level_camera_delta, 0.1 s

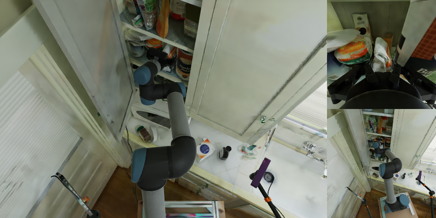R 18 959 809, 41 47 78, 89 0 -46, 56. Camera 1729, 0 89 45, 100 0 0

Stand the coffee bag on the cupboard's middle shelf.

R503499502500500500518
